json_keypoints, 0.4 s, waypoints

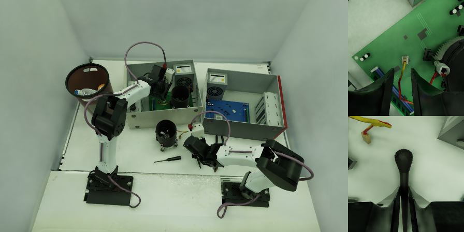R 189 -75 24, 64 20 -75, 31 -95 1, 12. L 457 106 71, 51 -24 -82, -43 -90 0, 25. Camera -170 11 990, 48 3 -88, 6 -100 0
{"right": {"points": [112.4, -98.3, 113.2, 183.8, -59.5, 23.4, 193.6, -89.5, 23.8]}, "left": {"points": [395.5, 135.3, 169.7, 447.5, 85.6, 71.0, 466.9, 126.6, 71.0]}}

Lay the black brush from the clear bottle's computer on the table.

{"right": {"points": [112.5, -98.0, 112.8, 180.4, -48.2, 23.0, 197.3, -99.9, 23.6]}, "left": {"points": [395.5, 135.3, 169.7, 447.4, 85.4, 71.0, 467.0, 126.8, 71.0]}}
